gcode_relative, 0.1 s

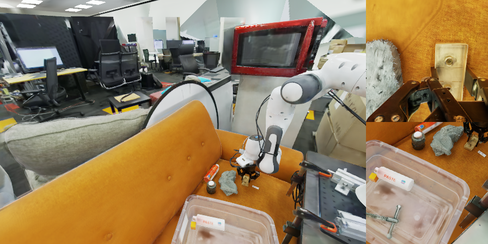R 424 -177 13, 0 0 -100, -98 -20 1, 39. Camera 329 588 846, 54 -68 -49, -79 -61 -3

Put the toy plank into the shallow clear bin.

G91 G1 X0.0 Y0.0 Z3.0 A0.0 B0.0 C0.0 S0.0
